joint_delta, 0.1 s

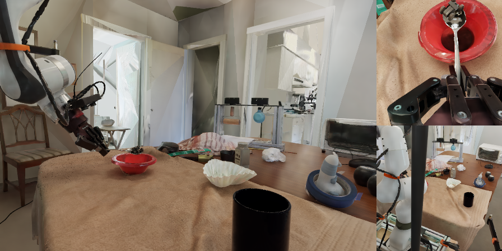R joints 50 18 -2 -136 -74 138 -24, 420 305 75, 60 -29 -75, -61 -76 -20, 13. Camera 181 -386 239, 67 74 -9, 74 -67 4

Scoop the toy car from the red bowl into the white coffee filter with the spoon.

R499497496497490495510487
